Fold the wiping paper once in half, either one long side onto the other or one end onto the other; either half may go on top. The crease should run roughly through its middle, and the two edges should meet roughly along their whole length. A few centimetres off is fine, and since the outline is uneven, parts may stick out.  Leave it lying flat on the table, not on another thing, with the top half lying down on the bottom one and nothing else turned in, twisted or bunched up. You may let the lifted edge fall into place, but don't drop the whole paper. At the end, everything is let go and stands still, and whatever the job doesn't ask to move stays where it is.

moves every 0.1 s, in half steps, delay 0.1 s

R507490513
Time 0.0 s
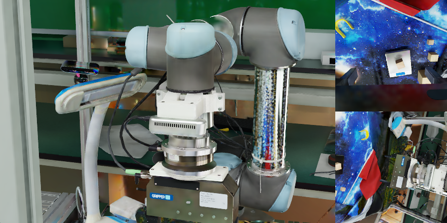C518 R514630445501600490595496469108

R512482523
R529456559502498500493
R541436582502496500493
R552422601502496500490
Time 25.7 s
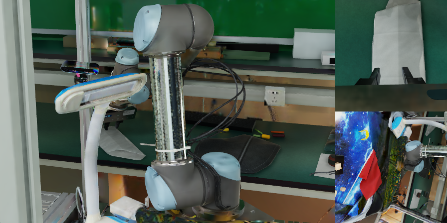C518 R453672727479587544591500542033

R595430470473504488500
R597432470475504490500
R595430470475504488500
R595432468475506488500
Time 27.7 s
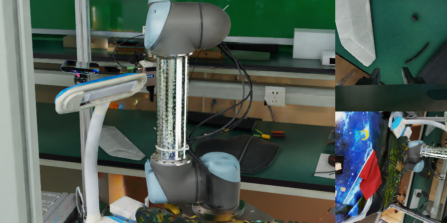C518 R493643714498600509594499535033

hold
hold
hold
hold
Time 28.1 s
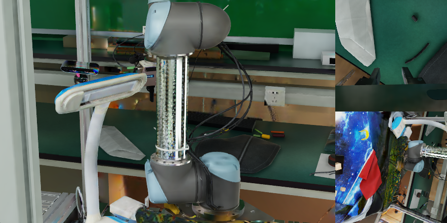C518 R493643714498600509594499535033

done
